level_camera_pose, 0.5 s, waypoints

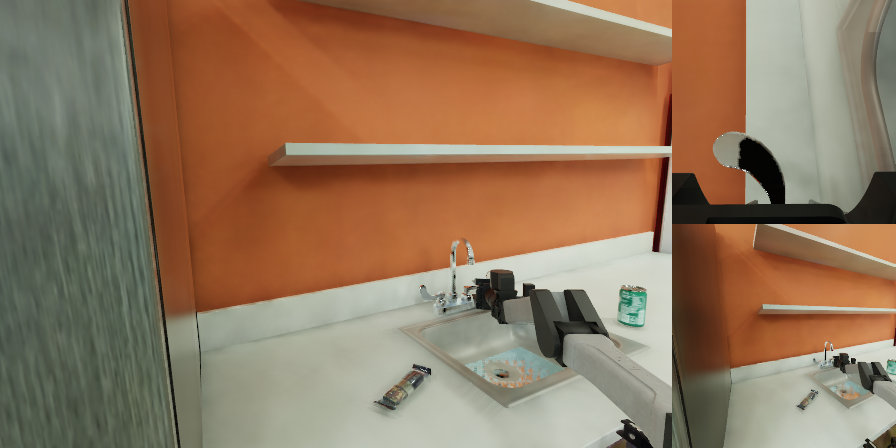R 443 374 1038, 24 8 97, -2 100 -8, 43. Camera 431, -1 13 99, 100 4 0
R611594510524508597498600492043

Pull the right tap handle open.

R610593510524508597498600492045
